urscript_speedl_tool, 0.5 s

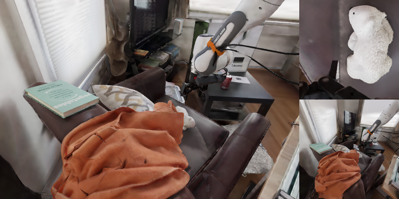R 268 547 787, 2 100 1, -94 2 -33, 89. Camera 784, 3 59 81, 100 -6 0

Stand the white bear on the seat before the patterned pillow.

speedl(in_tool([-0.001, 0.003, 0.002, 0.00, 0.01, 0.00]), a=5)
rq_move(0)
